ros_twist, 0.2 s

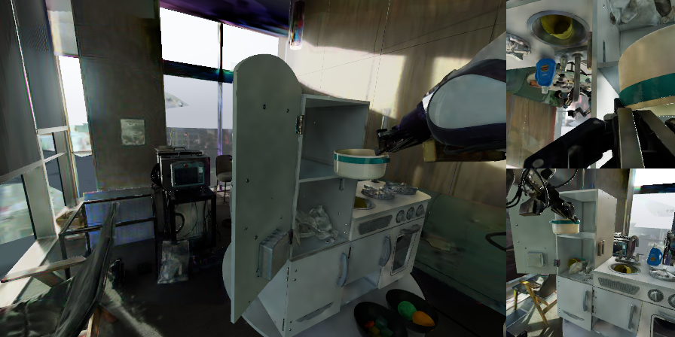R 378 -44 694, 78 -27 -56, 31 95 -1, 5. Camera 47 490 759, 87 -43 -23, -44 -90 3

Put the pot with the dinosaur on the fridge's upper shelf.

twist: {linear: {x: 0.135, y: 0.006, z: 0.003}, angular: {x: -0.01, y: 0.01, z: -0.01}}
gripper: {position: 0.000}
